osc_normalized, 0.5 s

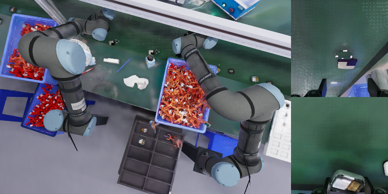R 624 -135 32, -38 -3 -93, 6 -100 1, 55. L 638 608 54, -12 73 -67, -99 -15 1, 67. Camera 149 1 1008, 15 4 -99, 29 -96 0

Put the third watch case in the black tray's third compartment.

[0.114, 0.063, 0.085, -0.304, -0.428, 0.162, 0.67, 0.000, 0.000, 0.000, 0.000, 0.000, 0.000, -0.54]
